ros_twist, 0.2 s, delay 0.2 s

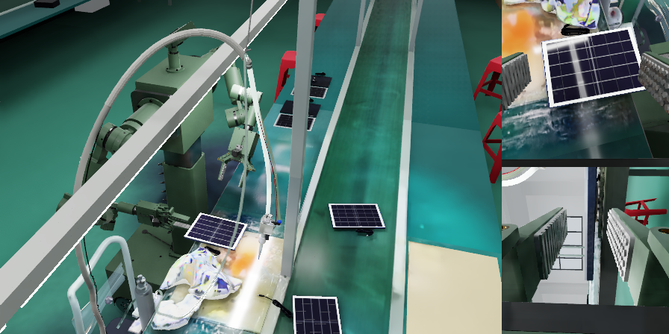R 131 -263 14, 100 0 0, 0 1 -100, 34. L 295 -188 198, -11 -62 -77, -98 18 0, 83. Camera 865 -1539 1277, -28 78 -56, 94 34 0

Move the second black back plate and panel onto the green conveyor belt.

right_twist: {linear: {x: 0.058, y: 0.002, z: -0.006}, angular: {x: 0.00, y: 0.00, z: 0.00}}
right_gripper: {position: 0.036}
left_twist: {linear: {x: 0.000, y: 0.000, z: 0.000}, angular: {x: 0.00, y: 0.00, z: 0.00}}
left_gripper: {position: 0.085}
